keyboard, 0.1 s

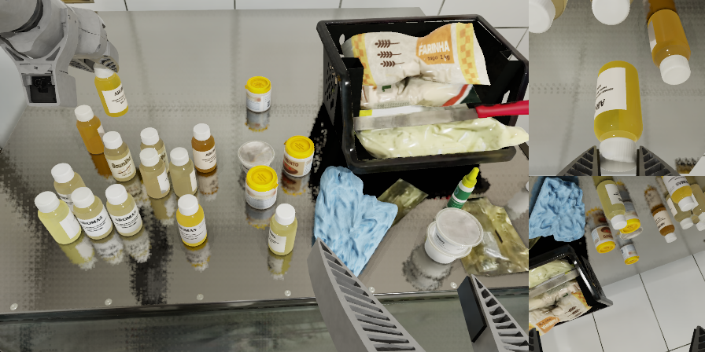R 108 252 125, -8 39 92, -95 -30 5, 119. L -259 358 550, -4 72 69, -100 0 -6, 29. Camera 547, 3 75 66, 100 -4 0

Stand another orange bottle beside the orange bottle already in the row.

L> f6 x13
